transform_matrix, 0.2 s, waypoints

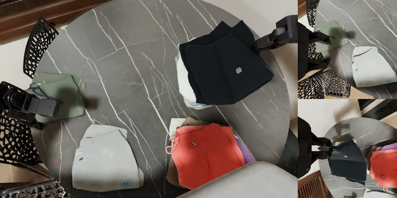R 529 -341 341, 36 7 -93, 3 100 9, 9. L 448 412 147, 9 -3 -100, -95 28 -10, 46. Camera 164 62 844, 41 -5 -91, -12 -99 0
right matrix: -0.934 0.026 0.355 0.529 0.054 0.996 0.071 -0.341 -0.352 0.086 -0.932 0.341; gripper: 0.009
left matrix: -0.282 -0.955 0.092 0.448 -0.959 0.281 -0.031 0.412 0.004 -0.097 -0.995 0.147; gripper: 0.046

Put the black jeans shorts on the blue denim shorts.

right matrix: -0.916 0.050 0.397 0.540 0.079 0.995 0.057 -0.374 -0.392 0.084 -0.916 0.303; gripper: 0.000
left matrix: -0.283 -0.955 0.093 0.448 -0.959 0.281 -0.031 0.412 0.004 -0.098 -0.995 0.147
